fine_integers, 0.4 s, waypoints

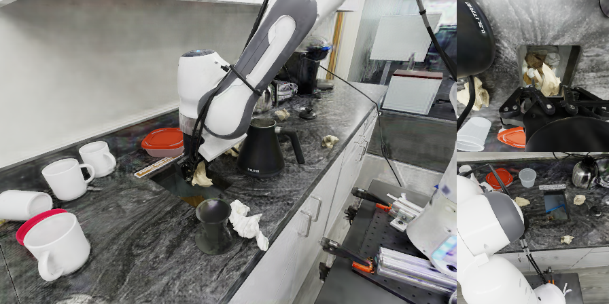R 565 246 17, 16 0 -99, -1 100 0, 55. Camera 143 576 401, 58 -65 -50, -76 -65 -4
56466,24617,1682,-196,29769,-9,5519

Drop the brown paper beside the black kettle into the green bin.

56344,24560,1693,-207,29776,4,2288
